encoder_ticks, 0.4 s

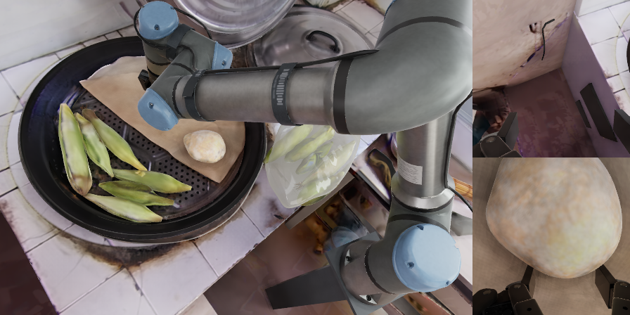R joints -48 -126 -90 -53 82 80, 611 -146 29, 11 -8 -99, -63 -78 0, 60. L joints -46 -53 -111 -84 69 41, 375 527 420, 48 -3 -87, -2 -100 2, 88. Camera 71 0 756, 38 -32 -87, -37 -91 18
1507,614,1026,1448,2980,2961,60,1526,1443,779,1087,2837,2509,88

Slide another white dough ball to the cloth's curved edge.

1539,681,1029,1374,2979,2993,60,1526,1443,779,1087,2837,2509,88
